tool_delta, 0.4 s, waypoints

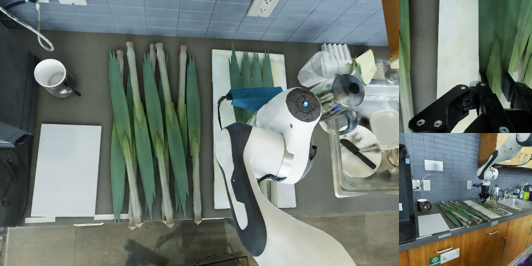R 247 788 128, -2 100 -4, 100 2 10, 23. Camera 998, 14 97 18, 99 -14 0

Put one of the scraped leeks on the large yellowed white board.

R513503520498505509477
